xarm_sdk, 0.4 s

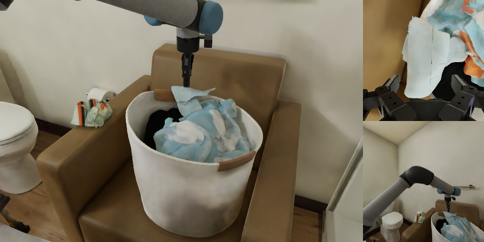R 765 -205 79, 0 0 -100, -97 -24 0, 85. Camera -34 -466 467, 78 28 -56, 33 -94 0
arm.set_servo_cartesian([764.8, -204.6, 79.5, 179.9, 0.2, -75.9])
arm.set_gripper_position(849)

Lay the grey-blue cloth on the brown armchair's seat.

arm.set_servo_cartesian([762.8, -205.3, 52.1, 179.9, 0.2, -74.8])
arm.set_gripper_position(850)
